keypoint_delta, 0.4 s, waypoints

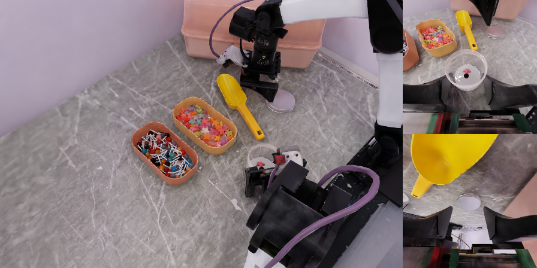R 196 684 653, -1 100 0, 18 0 98, 85. L 159 719 405, -19 19 96, 98 1 20, 83. Camera 742, 0 81 58, 100 0 0

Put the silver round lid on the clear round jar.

R500542502500499499500499499 L501503500490499499508500501
